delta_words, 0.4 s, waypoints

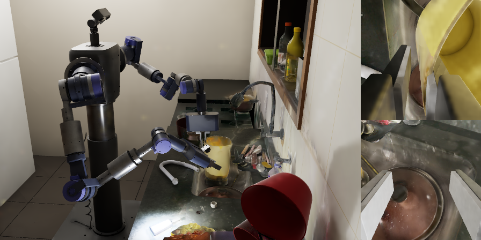R 150 718 1411, 76 58 30, 36 0 -93, 46. L 117 745 1675, 7 100 0, 99 -7 -12, 9. Camera 842, 0 34 94, 100 0 0

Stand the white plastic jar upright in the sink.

R left 1 up 2 away 2 tipaway 0 close 1 L down 6 away 1 tipleft 1 close 9
